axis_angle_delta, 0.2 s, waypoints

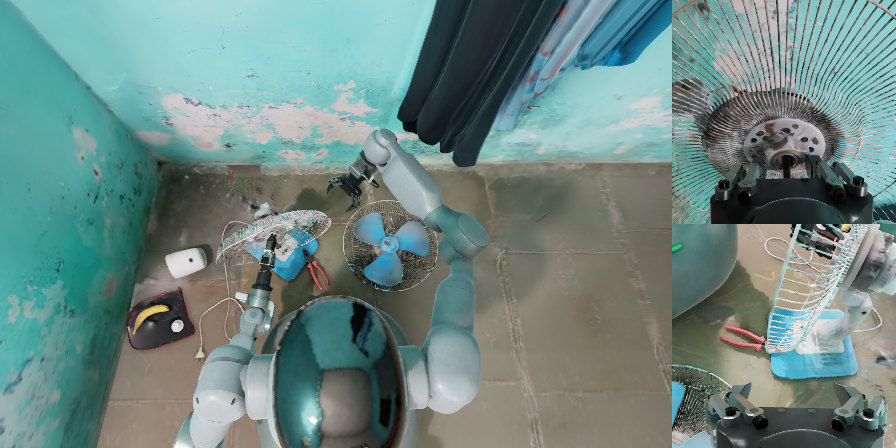R 543 -5 360, -23 43 -87, 67 72 18, 89. L 426 221 339, 98 -17 9, -10 -2 99, 39. Camera 69 3 1450, 34 0 -94, -1 -100 0

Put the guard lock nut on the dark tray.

right position: -2.5 2.2 -0.1; rotation: -0.29 0.49 0.82 3.1; gripper: 9.0
left position: -0.6 -0.2 -0.1; rotation: 0.88 -0.39 0.26 0.6; gripper: 2.8
